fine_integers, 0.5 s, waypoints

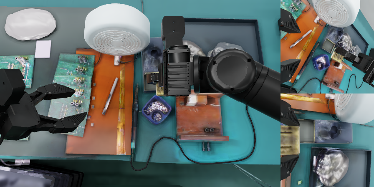R 512 -86 99, 27 1 -96, 4 -100 0, 68. L 406 153 203, 34 -57 -75, -86 -51 0, 60. Camera 273 -3 753, 28 0 -96, 1 -100 1
51191,-8581,9934,-31068,-646,-4221,6777,40624,15324,20260,23026,-13015,8741,6020

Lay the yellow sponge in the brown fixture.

43296,-16133,9353,-31066,-687,-4190,6390,40620,15337,20263,23026,-13017,8738,5995
